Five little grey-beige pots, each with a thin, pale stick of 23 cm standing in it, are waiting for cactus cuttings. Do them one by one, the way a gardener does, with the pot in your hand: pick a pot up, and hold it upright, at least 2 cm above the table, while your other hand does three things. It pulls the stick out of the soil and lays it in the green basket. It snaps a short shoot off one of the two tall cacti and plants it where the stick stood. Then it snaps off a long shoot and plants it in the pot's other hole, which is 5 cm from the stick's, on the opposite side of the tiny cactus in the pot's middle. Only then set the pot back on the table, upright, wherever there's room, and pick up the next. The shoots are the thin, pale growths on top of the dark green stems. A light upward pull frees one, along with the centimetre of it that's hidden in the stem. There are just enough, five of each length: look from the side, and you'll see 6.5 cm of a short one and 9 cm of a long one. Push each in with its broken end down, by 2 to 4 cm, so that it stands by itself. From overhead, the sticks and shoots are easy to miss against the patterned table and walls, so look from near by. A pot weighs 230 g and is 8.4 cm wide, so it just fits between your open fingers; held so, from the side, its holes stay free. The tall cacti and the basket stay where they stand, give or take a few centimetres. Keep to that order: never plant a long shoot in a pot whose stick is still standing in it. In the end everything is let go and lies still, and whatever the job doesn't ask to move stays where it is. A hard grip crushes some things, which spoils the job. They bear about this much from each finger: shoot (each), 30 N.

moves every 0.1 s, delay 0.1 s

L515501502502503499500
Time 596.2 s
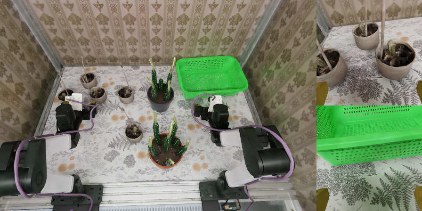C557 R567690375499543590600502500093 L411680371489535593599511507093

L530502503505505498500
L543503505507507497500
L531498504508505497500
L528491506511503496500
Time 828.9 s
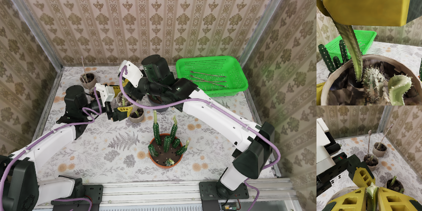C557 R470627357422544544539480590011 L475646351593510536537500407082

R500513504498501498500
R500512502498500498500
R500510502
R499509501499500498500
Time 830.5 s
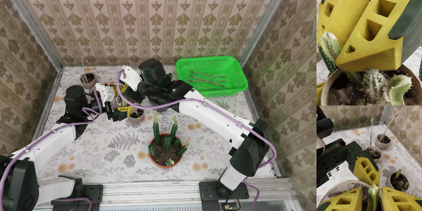C557 R470635357424549542538481590019 L475646351593511536537500407082

R506489496
R512480492
R520469486
R527458481
R529452480
R531448471503499508512
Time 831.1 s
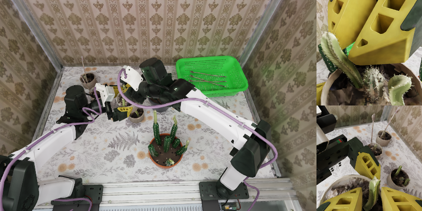C557 R472633356425552541538482591019 L475646351593511536537500407082

R532453463504498513512
R530464462503498514507
R526470462502498517514 L486505506500494500490
R522471464502498520513 L473510512500487500490
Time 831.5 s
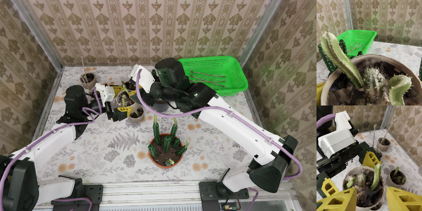C557 R481623347421545542538483591034 L475646351592511537537500407082

R518474466502498520507 L467512514501484500490
R518469464503498522513 L463510516502482500490
R518464462503497524513 L463504515505482499490
R517466463503497523507 L465499514506483499490
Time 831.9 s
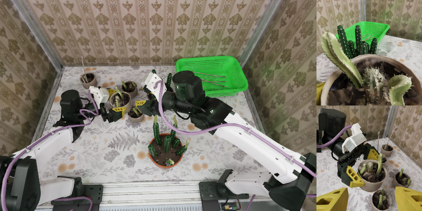C557 R487622339416535541540488591050 L466653354587514548549496413082

R517466461503495524513 L463499514507482499490
R517467460502495524513 L461498515507481500490
R516471463501495522507 L464497514508482500490
R511473473501496517500 L462497514508481500490
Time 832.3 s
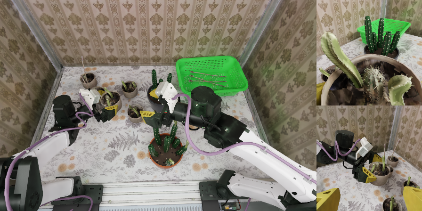C557 R493616328409516539539495592068 L453658359575515565566496425082

R507478484501498512500 L461497513508481500490
R504485491501499508500 L462498512507482500490
R503490492500499505500 L460499512506481500490
R504491492501499504500 L459501512506480500490
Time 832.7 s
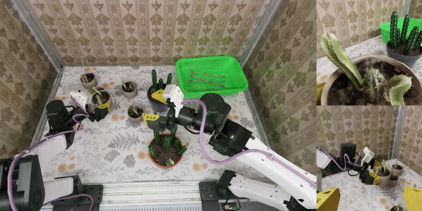C557 R494613324408508538538498593069 L441660362562514577578498438082

R504491493501499504500 L461502512505482500490
R504491494501499504500 L459505512505481500490
R503494495 L456505513505480500490
R501497497 L459504511505481500490
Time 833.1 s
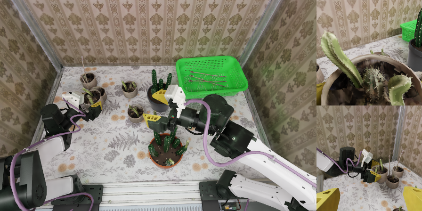C557 R495610323407505537537499593069 L429664365546514587588499453082

L458503513505480500490
L457501514506480501490
L460500514506481501490
L458500516506480501490
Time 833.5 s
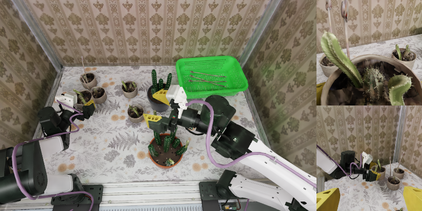C557 R495610322407503537537499593069 L417668368529516594596498470082

L458499520507479501490
L460496520508480501490
L459492525509479502490
L457484531511478503490
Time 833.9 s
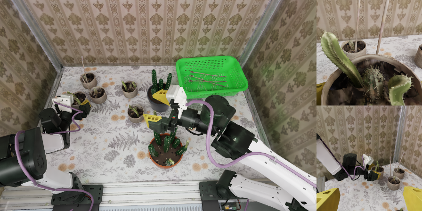C557 R495610322407503537537499593069 L408676371515519597599497486082

L459479531512479503490
L459483531512479503490
L460489531511478503490
L464491529510479502490
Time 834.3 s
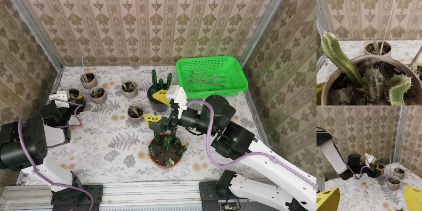C557 R495610322407503537537499593069 L396679379494519598600499506082

L463492529510478502490
L465491530511478502490
L468490528511480503490
L467494528511479502490
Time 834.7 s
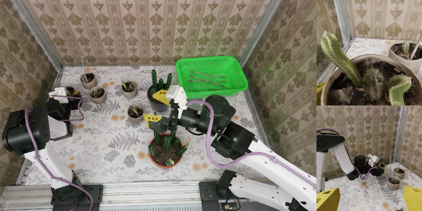C557 R495610322407503537537499593069 L387684386477519595597500523082

L466496527511478502490
L469495526511479502490
L470496525510479502490
L471495523510479502490
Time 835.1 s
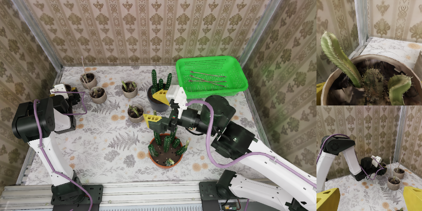C557 R495610322407503537537499593069 L377690395458518589591502542082

L472495522510481502490
L478496515508484501490
L485500508507488501490
L490503505506491500490
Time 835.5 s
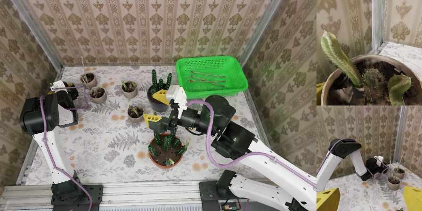C557 R495610322407503537537499593069 L370692401445515583584503555082

L493505506506493500490
L495502506507495501490
L496497506508496501490
L497495504508497501490
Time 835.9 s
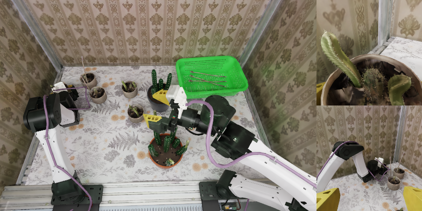C557 R495610322407503537537499593069 L368697401440516579580503560082

L498498503507497501490
L499501503506497501490
L499502503506498501490
L499502502505498500490
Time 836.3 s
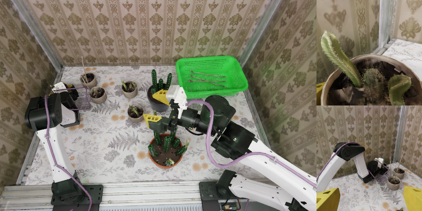C557 R495610322407503537537499593069 L367698402440513579579502561082

L500502501504498500490
L500501501503498500490
L500502501503498500490
L500502501503498500490
L500502501503498500490
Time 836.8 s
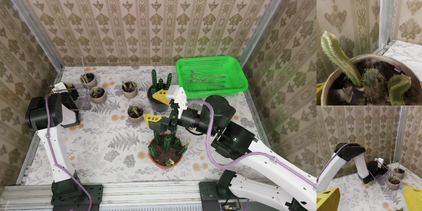C557 R495610322407503537537499593069 L367698402439512579579502561082

hold
hold
hold
hold
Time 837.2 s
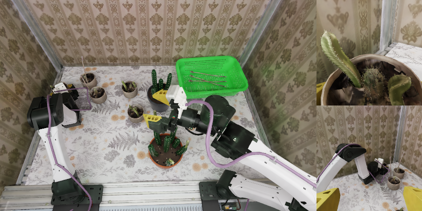C557 R495610322407504537537499593069 L367698402438509578578500563082

hold
L501502501
hold
L501502501499501500514
L501502500499501500512
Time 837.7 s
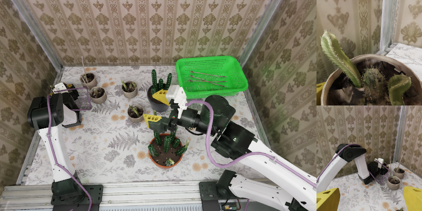C557 R495610322407504537537499593069 L367698402437509578578500563083

L501502500499501500509
L501502499
L500502499
L500502499
L507502490496501499500
L514503480494502499500
L520501472492503498500
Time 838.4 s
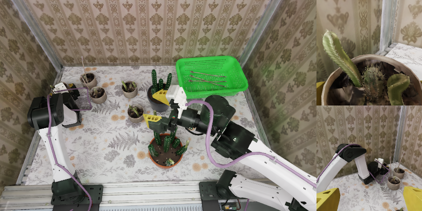C557 R495610322407504537537499593069 L368699401438511578578501563092

L522488471494504499500
L522472472498504500500
L523467470499504500500
L519470475500504501500
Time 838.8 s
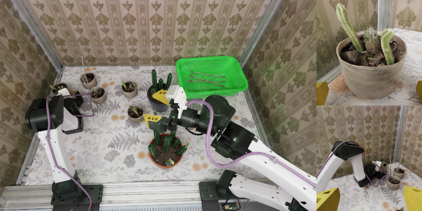C557 R495610322407504537537499593069 L374701393440517578580503560092

L520470474501504499500
L521473472501504497500
L523474469500504496500
L527475471500505495500
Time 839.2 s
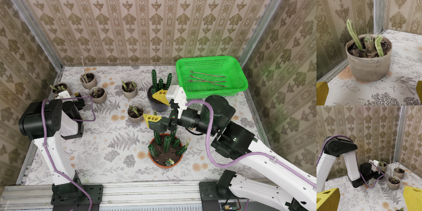C557 R495610322407504537537499593069 L382693383444518581582502557092

L530479471499505495500
L531485471498504494500
L535491476497503495500
L537495481497501496500
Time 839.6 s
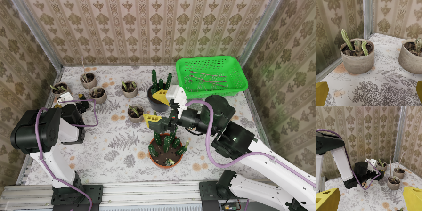C557 R495610322407504537537499593069 L393685377451518585586497550092

L536499484496500497500
L534502485496498498500
L531503487496496499500
L530504488497494500500
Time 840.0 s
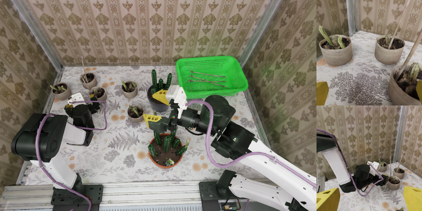C557 R495610322407504537537499593069 L407683376457520588589494545092

L529506493498493501500
L527508499499491502500
L523511503499490503500
L512511501498490503500
